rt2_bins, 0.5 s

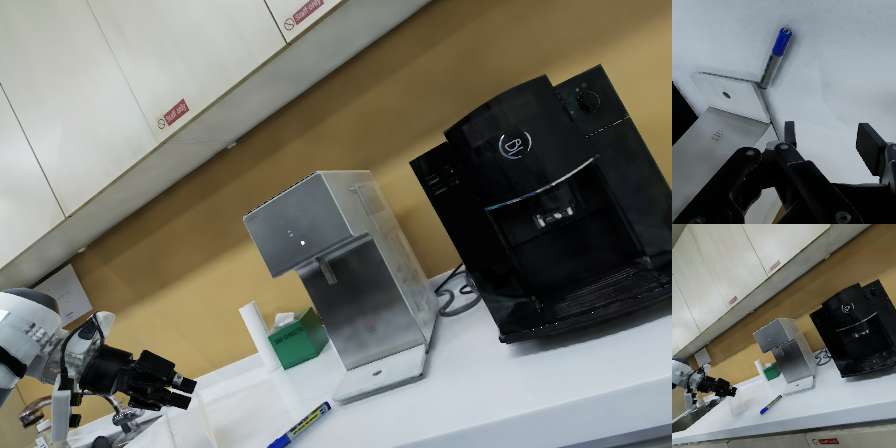R 532 294 147, 39 -56 -74, 26 83 -49, 51. Camera 31 -296 272, 93 36 3, 33 -82 -46

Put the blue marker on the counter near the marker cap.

0 139 87 103 170 127 98 109
